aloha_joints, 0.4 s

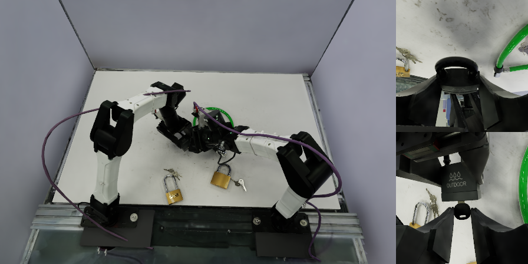R joints 42 95 53 -2 -15 19, 267 15 85, 33 67 -67, 59 -70 -40, 24. L joints -29 122 95 -67 16 -74, 298 57 71, -18 -20 -96, 72 -70 1, 54. Camera -188 -23 925, 53 2 -85, 3 -100 -1
[-0.505, 2.121, 1.665, -1.175, 0.271, -1.292, 0.61, 0.738, 1.665, 0.933, -0.038, -0.269, 0.325, 0.27]

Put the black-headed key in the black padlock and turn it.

[-0.511, 2.127, 1.659, -1.185, 0.263, -1.289, 0.49, 0.642, 1.718, 0.872, 0.128, -0.520, 0.488, 0.14]
